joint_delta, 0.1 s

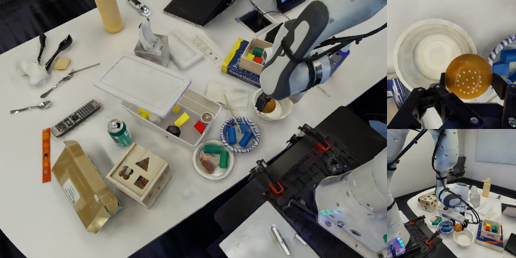R joints -19 29 0 -149 -2 177 -29, 374 -125 105, -4 1 -100, -19 98 2, 71. Camera 151 400 896, 35 -28 -89, -63 -78 0

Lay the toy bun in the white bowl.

R472527496524511519507460
